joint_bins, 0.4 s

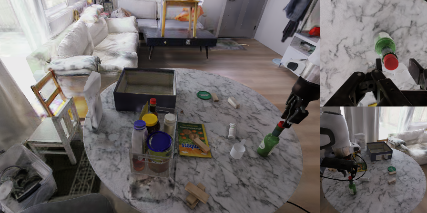R joints -6 -9 -19 -142 -2 135 -49, 421 -188 194, 0 -1 -100, -44 90 -1, 46. Camera 364 449 595, 59 -51 -63, -63 -78 5

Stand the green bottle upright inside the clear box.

128 133 127 126 130 134 126 133
